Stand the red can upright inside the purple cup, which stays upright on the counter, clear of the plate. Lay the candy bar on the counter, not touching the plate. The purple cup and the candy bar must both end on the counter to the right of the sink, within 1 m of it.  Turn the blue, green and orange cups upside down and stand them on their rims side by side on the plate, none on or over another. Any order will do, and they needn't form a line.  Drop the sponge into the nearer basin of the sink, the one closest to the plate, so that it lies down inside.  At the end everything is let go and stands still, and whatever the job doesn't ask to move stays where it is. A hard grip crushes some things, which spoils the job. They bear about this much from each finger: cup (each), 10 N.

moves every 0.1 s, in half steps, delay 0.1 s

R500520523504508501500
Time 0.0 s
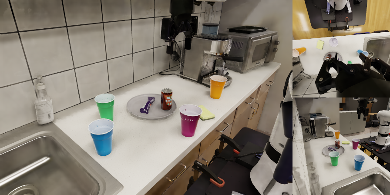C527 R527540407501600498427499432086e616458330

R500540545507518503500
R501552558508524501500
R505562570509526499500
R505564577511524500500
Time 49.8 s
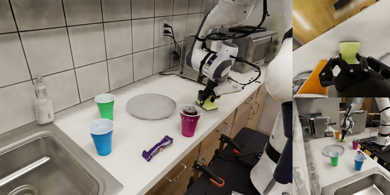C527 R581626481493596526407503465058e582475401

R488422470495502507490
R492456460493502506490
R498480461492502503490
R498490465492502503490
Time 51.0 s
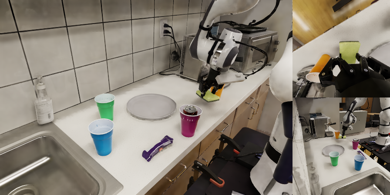C527 R580614478491597524406499465058e581467390

R500504504
R500504504
R500504504
R500504504
R500504504
R500504504
R489460496499502502490
R477416487498502506490
R451386464496502509490
R431366440497502514490
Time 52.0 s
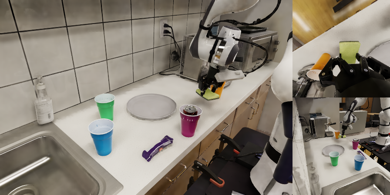C527 R579610479492597523406500465058e581465387

R422384419498502512490
R422408408498502512490
R426432408496502509490
R450456430497500507490
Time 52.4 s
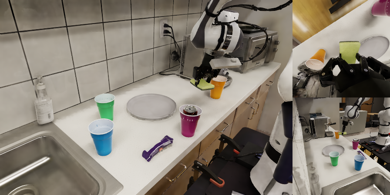C527 R567595471488597522406496466058e586458372

R450466434
R445470436
R433470429
R445474443
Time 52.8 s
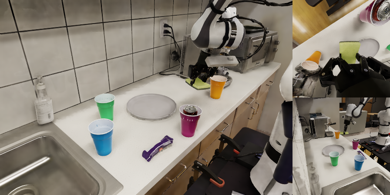C527 R559591463487597520406495466058e591455365

R444474440
R442476437499500502490
R435476430
R447478443
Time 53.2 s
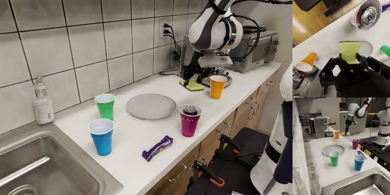C527 R550589455487597520406495466058e593454360

R447480441
R446480439
R438480432
R451482443
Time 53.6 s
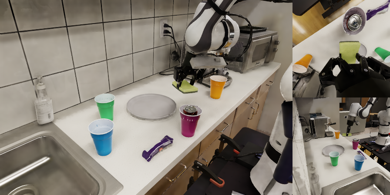C527 R542588448487597520406494466058e593454356

R449482442500498500490
R448482440
R438482432
R453484444
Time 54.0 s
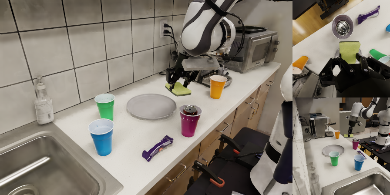C527 R532587439487597519406495466058e593453353

R452484441500498500490
R451484438
R440484432500498500490
R455486444
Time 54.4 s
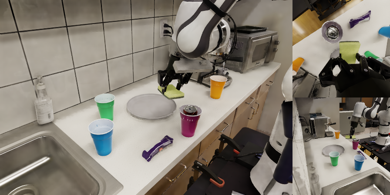C527 R524587431487597519406494465058e592453350

R454486442500496500490
R452488441
R442488433
R454488446501498498490
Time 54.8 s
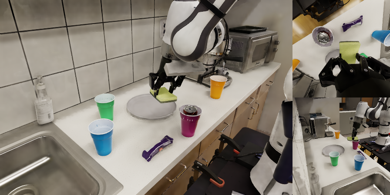C527 R515586423487597518407494464058e592453349

R452488445501496498490
R448486446
R437486440503496499490
R448486452
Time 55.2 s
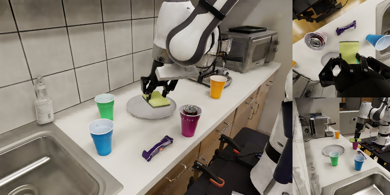C527 R508586414487597518407494463058e590453347

R444490451
R440494449501496498490
R430496441
R441498454
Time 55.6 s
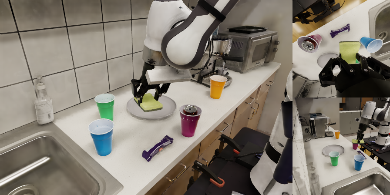C527 R500585406486597519408495461058e589453346

R437502452
R432504453499496497490
R423506445
R434506454
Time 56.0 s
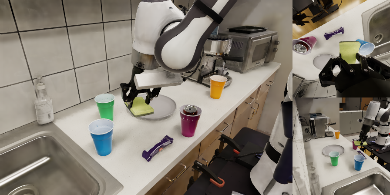C527 R492585398486597520409495460058e586454347

R430508452
R426508453500498496490
R418510445
R431508457
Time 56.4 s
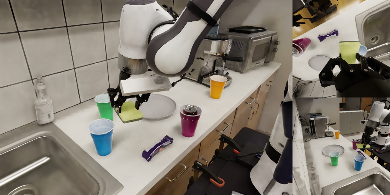C527 R483586391487597520409496458058e581454349

R427510455
R423512454499498497490
R413514448
R427512455
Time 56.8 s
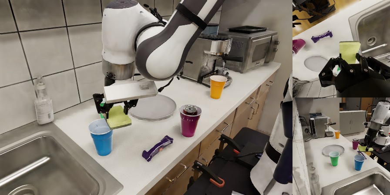C527 R474587385487597521409497458058e575456353

R425514454
R421516455
R411516447499498497490
R427514455
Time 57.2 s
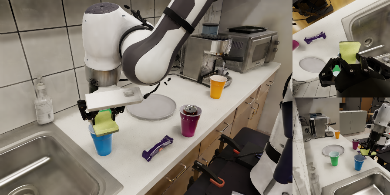C527 R465589378487597521410497457058e568458357

R423518454
R419520454
R410522451499500497490
R423518460
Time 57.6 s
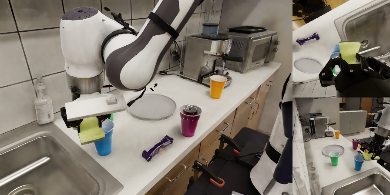C527 R455591372488597521410498457058e560462360

R421524459
R419530461
R411534458501500496490
R427530466
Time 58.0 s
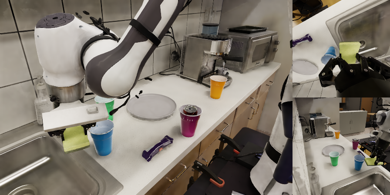C527 R445594366488597521410498457058e552467362

R425538465
R421546466
R415552464
R430544469
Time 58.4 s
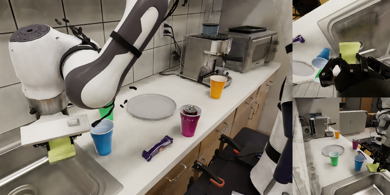C527 R436599361489597522410500457058e543473362

R433554473501498498490
R434562477
R429572477
R441558480
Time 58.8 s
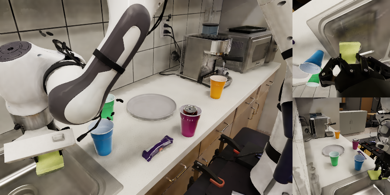C527 R428606358489597523410500456058e535481362

R446568484
R449574487500500500490
R449584489
R457568490
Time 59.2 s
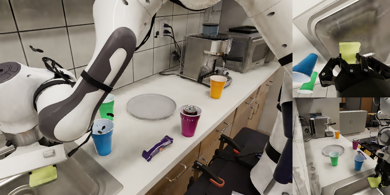C527 R422616356490597523410501456058e528490361

R466576489
R471582491
R478566491
R478574490
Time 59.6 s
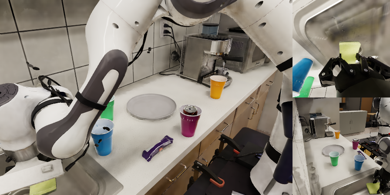C527 R420627356491597524410502456058e523498360

R480580490
R480586490
R481590488
R479578488
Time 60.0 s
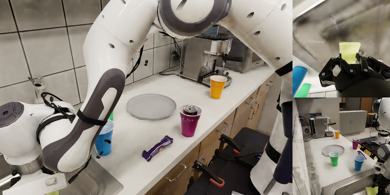C527 R420639356491597524410503456058e520506360

R478566490
R478542490498498506528
R478522490498498506528
R480508490498498506527
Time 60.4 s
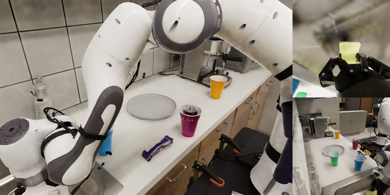C527 R420648356491597524410503456063e517512359

R482502491499500504519
R484502492499500504510
R488504491
R490506492
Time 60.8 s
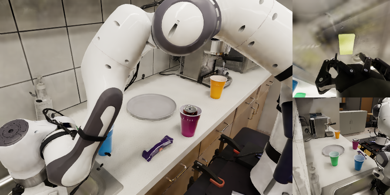C527 R419648356490597524410502455086e517513358

R494506493
R497504497
hold
hold
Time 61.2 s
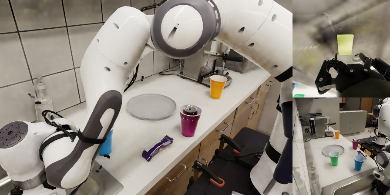C527 R418649355489596524411501455086e517514358

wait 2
R503454499
R503408499
R504366500
R513338499
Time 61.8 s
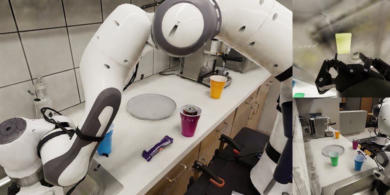C527 R415644355487596523410498457086e517512358

R530372499500496494500
R542418501501494492500
R548464503500494489500
R545492504500494489500
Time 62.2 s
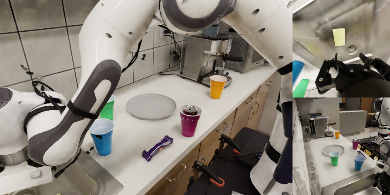C527 R412627355485596524410496457086e521502357

R540498502500494489500
R533494502499494491500
R525488501498496493500
R516486502
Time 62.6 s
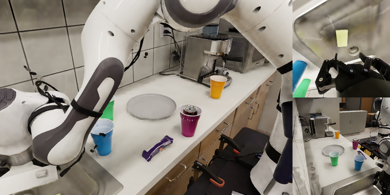C527 R416628355487596523410499456086e522500358

R508488501
R504494500
hold
R498504499
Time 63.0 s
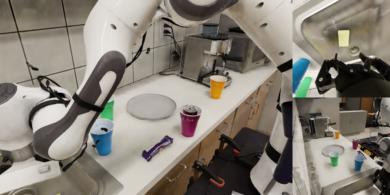C527 R418625355489597523411500455086e523498359

R496504500
R496504500
R496504500
R496504500
R496504500
R496504500
R496504500
R496504500506456489500
R494502500512410479500
R493502502515374472500
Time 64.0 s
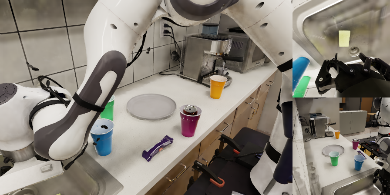C527 R418626355489597523416503446086e523498359

R492502503517358468500
R492504505517350466500
R492504505519348467500
R490504505519346467500
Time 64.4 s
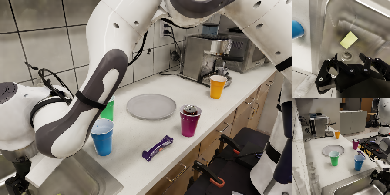C527 R419625355489597522473519406086e523498362

R489504502520346465500
R487504501520346465500
R484502503519344467500
R502488511527382469500
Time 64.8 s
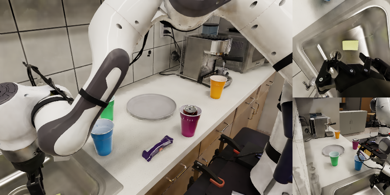C527 R420626354490597523551525417086e524500366

R522472521535420475500
R539464526542450480500
R554454527545462483500
R565450531547466484500
